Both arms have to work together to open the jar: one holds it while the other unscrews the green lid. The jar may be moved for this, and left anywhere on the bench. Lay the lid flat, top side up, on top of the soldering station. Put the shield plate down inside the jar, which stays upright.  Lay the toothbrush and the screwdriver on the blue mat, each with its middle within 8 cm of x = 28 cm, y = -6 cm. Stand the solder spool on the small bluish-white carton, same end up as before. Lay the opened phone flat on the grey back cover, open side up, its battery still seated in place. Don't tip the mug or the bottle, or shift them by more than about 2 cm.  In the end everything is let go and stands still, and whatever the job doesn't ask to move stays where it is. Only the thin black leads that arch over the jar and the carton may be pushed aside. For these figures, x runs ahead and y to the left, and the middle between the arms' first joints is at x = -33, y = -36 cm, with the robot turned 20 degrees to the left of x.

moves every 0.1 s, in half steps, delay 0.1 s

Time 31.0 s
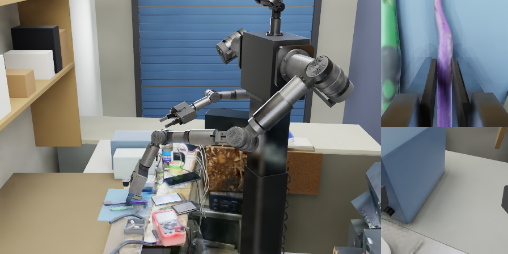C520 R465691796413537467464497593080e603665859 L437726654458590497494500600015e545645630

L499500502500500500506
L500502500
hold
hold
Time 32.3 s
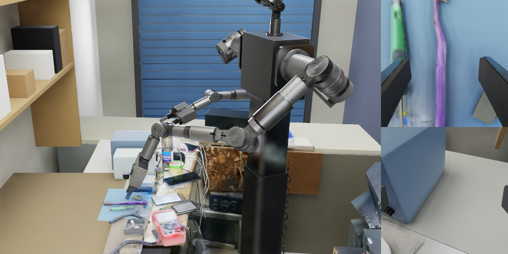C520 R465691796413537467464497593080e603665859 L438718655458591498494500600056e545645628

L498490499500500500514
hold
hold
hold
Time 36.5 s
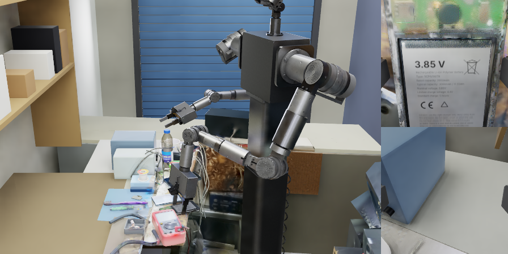C520 R465691796413537467464497593080e603665859 L490727643486599494454499589074e571668614

L502502501500500500489
L502502501500500500489
L502502501501500498495
L502502501500500500495
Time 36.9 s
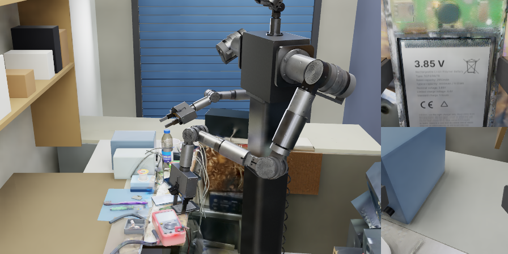C520 R465691796413537467464497593080e603665859 L490727643486599494454499589070e571668614

L502490501500500500495
L502478501501500498505
L500472500
L497470501
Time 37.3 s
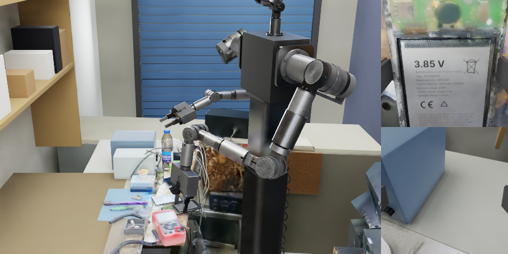C520 R465691796413537467464497593080e603665859 L492725643488599494454500589071e570668614

L497470501e496500511
L497470501e496500511
L499482504
L497496501
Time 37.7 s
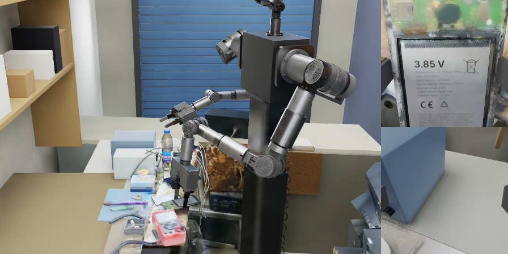C520 R465691796413537467464497593080e603665859 L492720643488599493454500589071e569667615

hold
hold
L483502528500504500500e483492513
L448508589500514500500e444468543
L425506628500520500500e417446568
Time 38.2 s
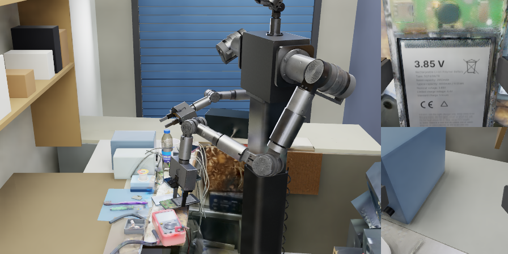C520 R465691796413537467464497593080e603665859 L489720648488599494457500590069e566665617

L436496604499516502505e431450560
L469492548499506502500e468474529
L491496512499502502505
hold
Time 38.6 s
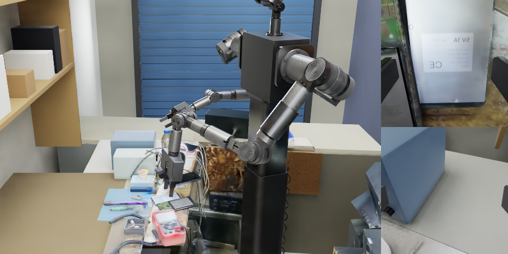C520 R465691796413537467464497593080e603665859 L479720665487599495465500594062e555658627

L501500498500500500505
hold
L500500500500500500505
hold
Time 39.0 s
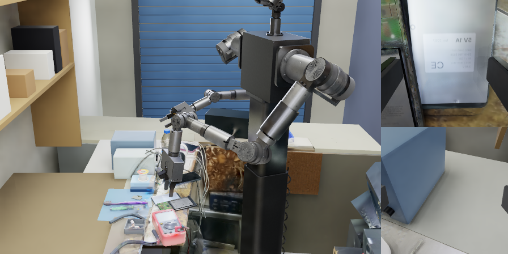C520 R465691796413537467464497593080e603665859 L479720664487599495465500594055e555658626

L500500500500500500505
hold
L500500500500500500505
hold
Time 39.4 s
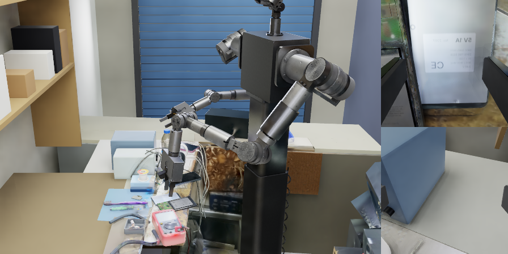C520 R465691796413537467464497593080e603665859 L479720664487599495465500594050e555658626

L500500500500500500505
hold
L500500500500500500505
hold
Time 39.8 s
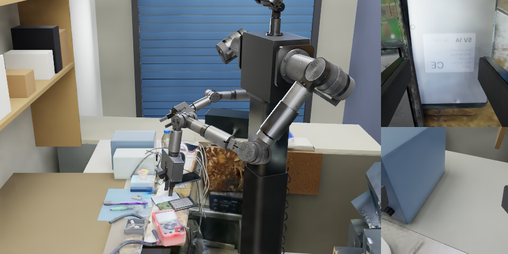C520 R465691796413537467464497593080e603665859 L479720664487599495465500594043e555658626

L500500500500500500505
hold
L500500500500500500505
hold
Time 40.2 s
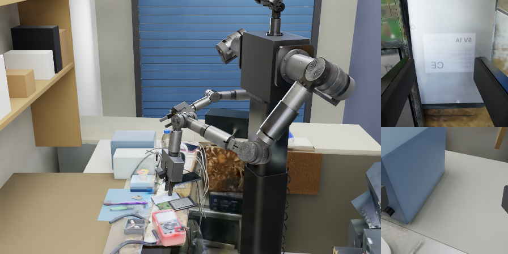C520 R465691796413537467464497593080e603665859 L479720664487599495465500594038e555658626

L500500500500500500505
hold
L500500500500500500505
hold
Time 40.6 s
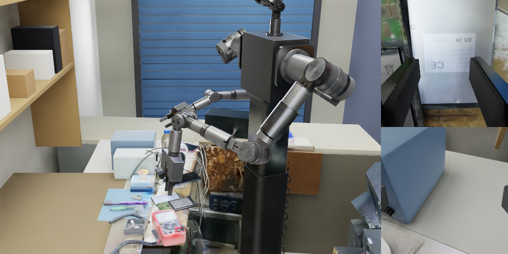C520 R465691796413537467464497593080e603665859 L479720664487599495465500594031e555658626

L500500500500500500505
hold
L500500500500500500505
hold
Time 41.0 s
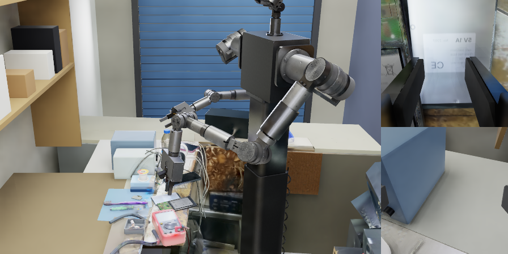C520 R465691796413537467464497593080e603665859 L479720664487599495465500594025e555658626

L500500500500500500505
hold
L500500500500500500505
hold
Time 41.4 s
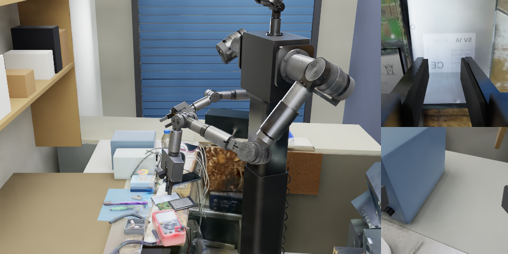C520 R465691796413537467464497593080e603665859 L479720664487599495465500594019e555658626

L500500500500500500505
hold
L500500500500500500505
hold
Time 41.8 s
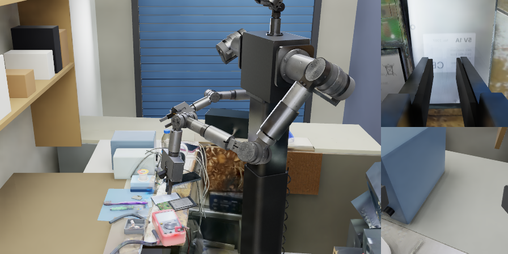C520 R465691796413537467464497593080e603665859 L479720664487599495465500594014e555658626

L500500500500500500505
hold
L500500500500500500505
hold
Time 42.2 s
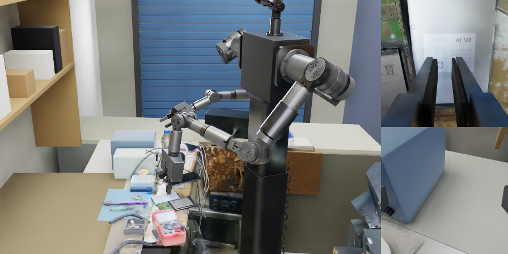C520 R465691796413537467464497593080e603665859 L479720664487599495465500594008e555658626

L500500500500500500505
hold
L500500500500500500505
hold
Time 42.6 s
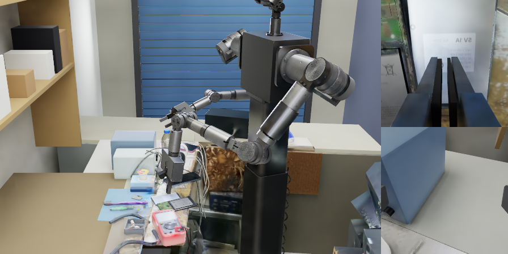C520 R465691796413537467464497593080e603665859 L479720664487599495465500594001e555658626

L500500500500500500505
L500512500
L502524501
L502528501
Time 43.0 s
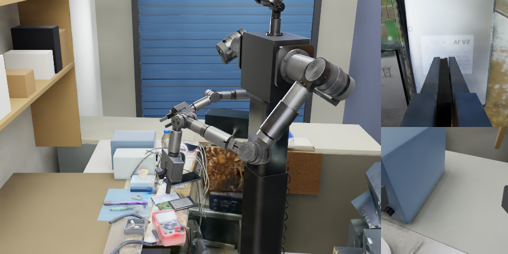C520 R465691796413537467464497593080e603665859 L478722665486599496465499594000e556658627

L503518499
L501510498e507510515
L500510500e508510518
L502508505501498498540
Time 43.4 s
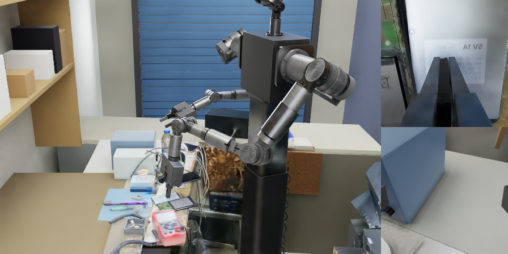C520 R465691796413537467464497593080e603665859 L478725663486599495465500594000e557660627

L501502503501500498540
L499500502500500500540
L500500500500500500540
L500500500500500500527
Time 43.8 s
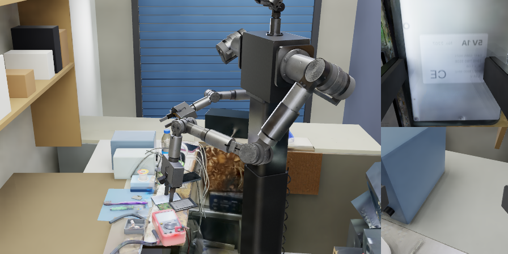C520 R465691796413537467464497593080e603665859 L479726664487599495465500594063e557660629

L500500500500500500506
hold
hold
hold
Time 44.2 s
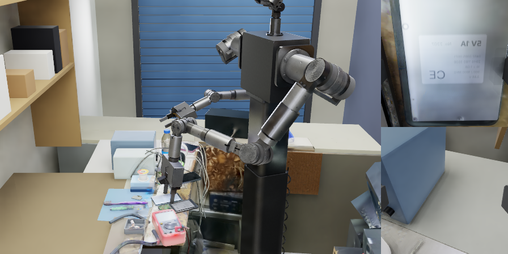C520 R465691796413537467464497593080e603665859 L479726664487599495465500594080e557660629

L500488500
L500476500
L497470501
L499470502
L499470502
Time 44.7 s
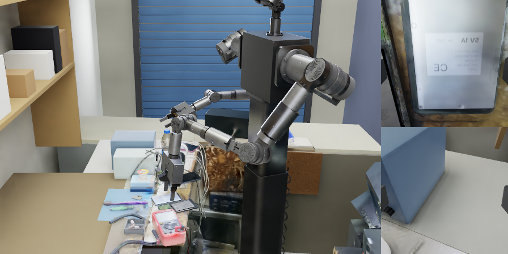C520 R465691796413537467464497593080e603665859 L479722664488599494465501594080e556659628

L497470501
L498474499
L497486501
hold
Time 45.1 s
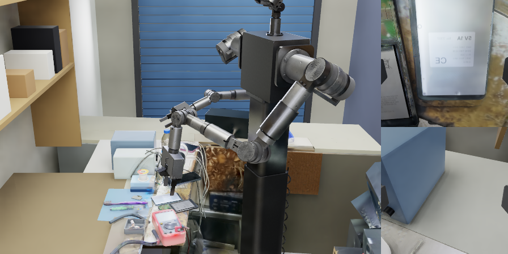C520 R465691796413537467464497593080e603665859 L479717664487599495465501594080e555658628

hold
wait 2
L517502483500496500500e516514485
L558506442500490500500e551540453
L591510410500484500500e579556429
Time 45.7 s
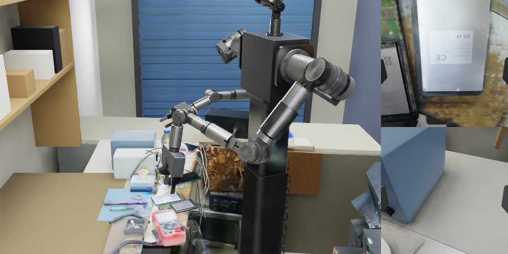C520 R465691796413537467464497593080e603665859 L481715662487599495463500593080e557659626

L580512421500486500500e572546439
L540508461e536520471
L512504492
hold
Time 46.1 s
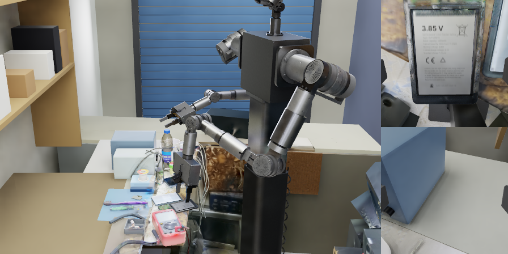C520 R465691796413537467464497593080e603665859 L494717649487599494456500590080e569667617

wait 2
L516518508e515510501
L549550524e543532505
L560558528e553536507
L538534514e528520504
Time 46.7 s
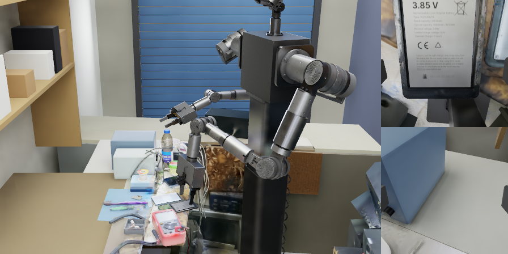C520 R465691796413537467464497593080e603665859 L499722653487599494456500590080e572670617

L511510504
hold
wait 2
L499502497e501500498
L498506493e501500496
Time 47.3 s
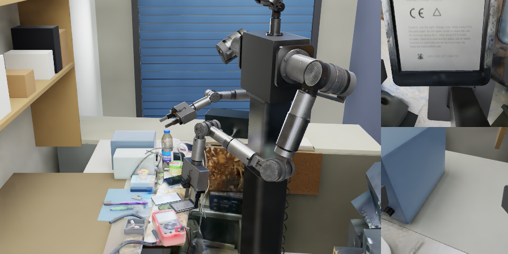C520 R465691796413537467464497593080e603665859 L502725654487599494456500590080e576672618

L498508493e501500496
L500504496e501500498
hold
hold
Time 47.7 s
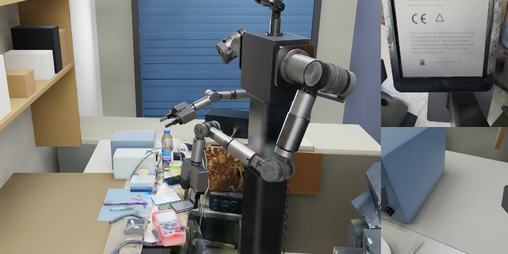C520 R465691796413537467464497593080e603665859 L502726653487599494456500590080e576672618

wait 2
L500502500
L500504500
L503506499
L503504499e513514524
L502504501e515514529
L503506510
L501506503
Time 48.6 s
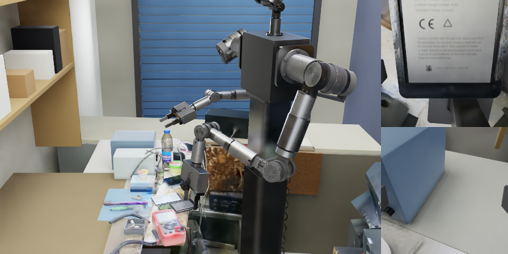C520 R465691796413537467464497593080e603665859 L501727652487599493456500590080e578674620

L502506501
L500506500
L501504503e505506515
L501504503e505506515
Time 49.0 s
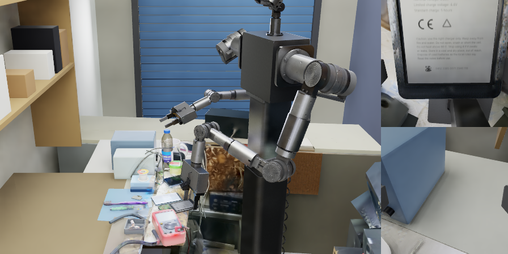C520 R465691796413537467464497593080e603665859 L501727652486599493456500590079e578674621

L503504503
L501504503
L501504503
hold
L502502501
hold
L504504501
L504504501
L502502501
hold
L502504501
L502500505
L504498508
L506500507
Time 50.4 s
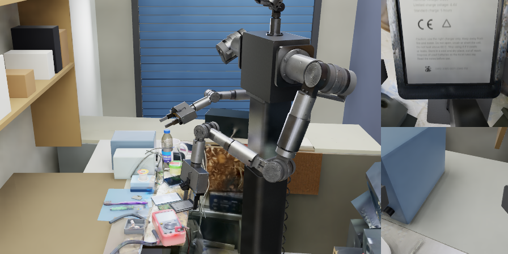C520 R465691796413537467464497593080e603665859 L501727652486599493456500590079e579675622

L504502506
L504502506
L502504505
L503506503e506506513
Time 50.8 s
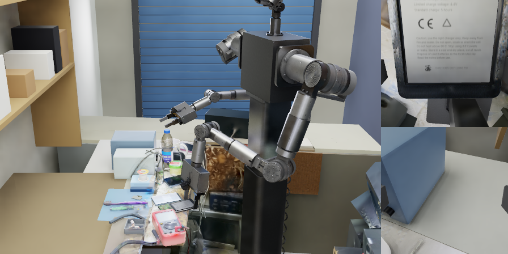C520 R465691796413537467464497593080e603665859 L501727653486599493455500590079e579675623

L504508501e506506513
L503508503
L503508503
L503506503
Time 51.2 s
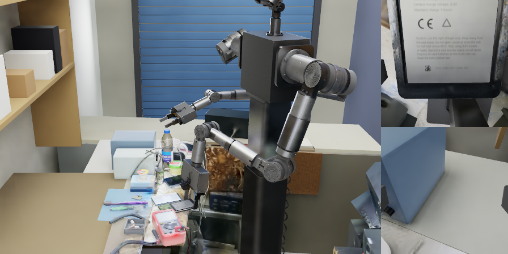C520 R465691796413537467464497593080e603665859 L502727653486599493456500590079e579676624

L503506503
L503506503
L503506503
L503506503
L503506503
L503506503
L503506503
L503506503
L503506503
L503506503
L503506503
L503506503
L503496503
L503488503
L500492504
L499498504
L499500504
hold
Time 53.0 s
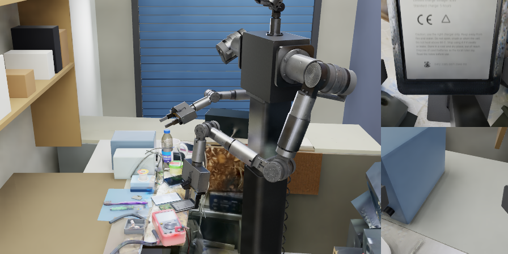C520 R465691796413537467464497593080e603665859 L502727654487599494456500590079e579676624

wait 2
L499500502
L500500504
L500500504
L499502502
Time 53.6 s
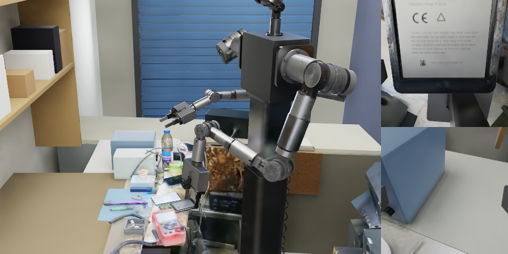C520 R465691796413537467464497593080e603665859 L502726655487599494456500590079e579676625

L500504500
L500504500
hold
L500504500
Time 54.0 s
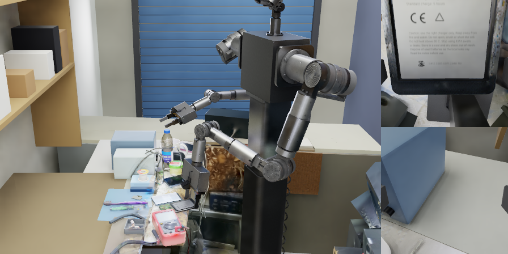C520 R465691796413537467464497593080e603665859 L502727655487599494456500590079e579676625

L500504500
L502504501
hold
hold
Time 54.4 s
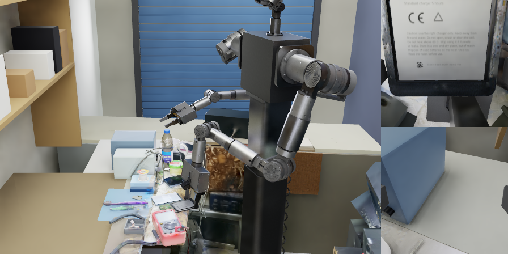C520 R465691796413537467464497593080e603665859 L502727655487599494456500590079e579676625

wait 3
L501502498
L501502498500502500492
L500502500500502500492
L500500500500500500483
L500500500500500500483
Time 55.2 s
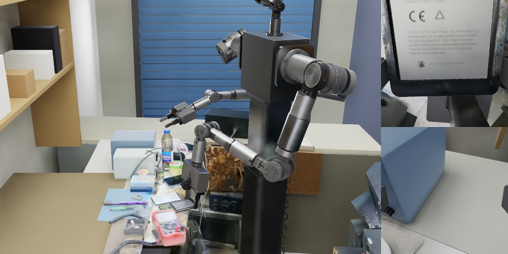C520 R465691796413537467464497593080e603665859 L502728655487599494456500590074e579676625

L500500500500500500483
L500500500500500500492
L500500500500500500492
L500488500500500500492
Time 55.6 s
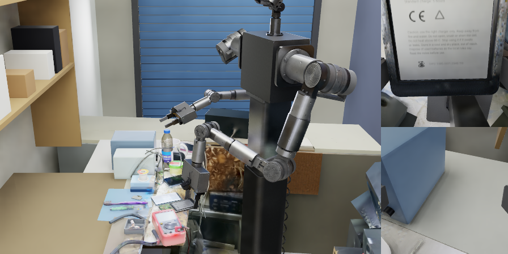C520 R465691796413537467464497593080e603665859 L502728655487599494456500590074e579676625

L500476500
L499472502
L497470501
L497470501
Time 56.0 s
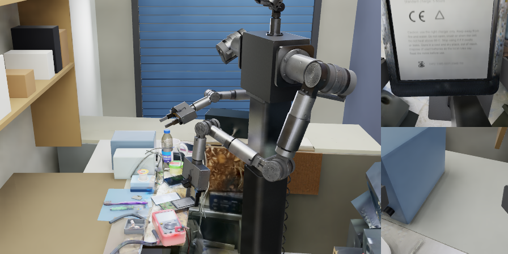C520 R465691796413537467464497593080e603665859 L503724654488599493457501590074e578675625

L497470501
L497482501
L497494501
hold
